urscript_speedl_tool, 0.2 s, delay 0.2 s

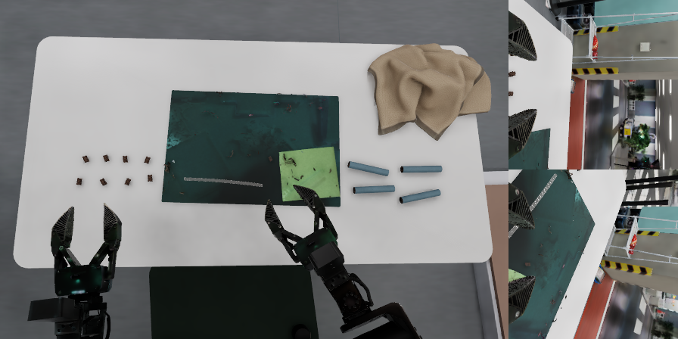R 98 717 74, -41 41 81, 86 -11 50, 58. L -290 680 43, -11 20 97, 99 0 11, 60. Camera 850, 5 98 17, 100 -5 0

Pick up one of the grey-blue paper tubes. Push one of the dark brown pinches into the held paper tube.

speedl(in_tool([-0.196, 0.179, -0.067, 0.81, -0.80, -0.82]), a=5) # right
rq_move(173) # right
speedl(in_tool([-0.190, 0.134, 0.080, 0.08, -0.71, -0.03]), a=5) # left
rq_move(195) # left
